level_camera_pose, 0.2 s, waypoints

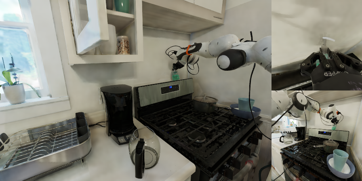R 421 64 1217, -28 61 74, 95 8 29, 26. Camera 453, -1 22 97, 100 4 0
R605516554472561574595508529026

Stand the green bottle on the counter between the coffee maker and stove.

R606510550471560575595508530000
